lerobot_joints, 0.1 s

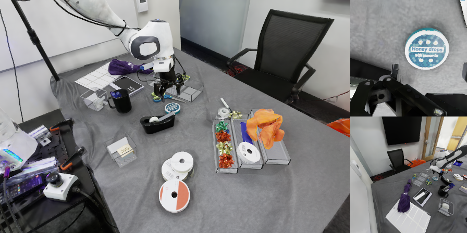R joints 13 42 -21 -103 9 143 78, 648 -96 77, -1 -14 -99, 100 0 -1, 88. Camera 268 -724 632, 39 62 -68, 82 -57 -6
{"j1.pos": 12.7, "j2.pos": 42.2, "j3.pos": -20.6, "j4.pos": -102.6, "j5.pos": 9.4, "j6.pos": 142.9, "j7.pos": 77.9, "grip.pos": 99}

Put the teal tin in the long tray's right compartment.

{"j1.pos": 12.5, "j2.pos": 42.5, "j3.pos": -20.4, "j4.pos": -102.7, "j5.pos": 9.8, "j6.pos": 143.9, "j7.pos": 76.7, "grip.pos": 100}
